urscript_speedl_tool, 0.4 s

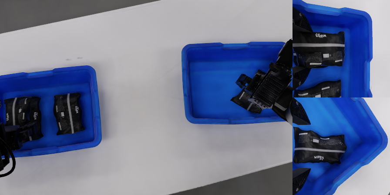R 319 1001 305, 17 96 21, 81 -2 -59, 86. L -354 995 208, -6 91 42, 99 1 13, 66. Camera 1060, 0 96 28, 100 0 0

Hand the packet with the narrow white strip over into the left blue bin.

speedl(in_tool([-0.006, -0.001, 0.021, 0.00, 0.00, 0.00]), a=5) # right
rq_move(46) # right
speedl(in_tool([-0.009, 0.001, 0.021, 0.00, 0.00, 0.00]), a=5) # left
rq_move(104) # left
